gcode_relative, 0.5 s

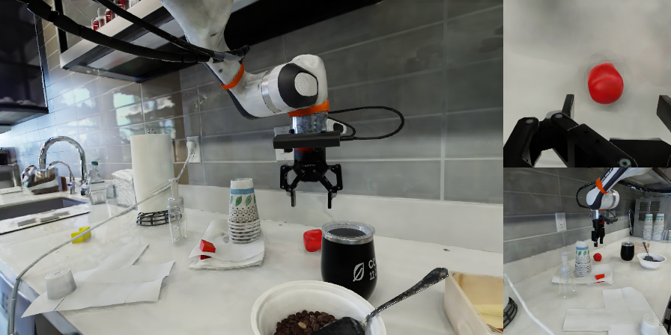R 641 3 110, -1 0 -100, -37 93 0, 79. Camera 130 -317 268, 70 71 -9, 71 -71 -6

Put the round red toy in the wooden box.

G91 G1 X0.8 Y1.1 Z-59.5 A-0.3 B0.1 C0.8 S79.0
